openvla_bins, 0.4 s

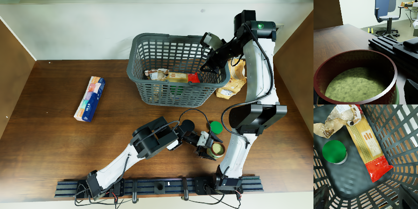R 216 -183 690, -45 8 89, 48 -82 31, 80. L 282 215 744, 88 44 -18, -47 78 -42, 88. Camera 802, 2 -48 -88

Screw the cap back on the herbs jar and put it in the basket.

149 145 101 130 130 132 185 128 128 128 128 129 130 189
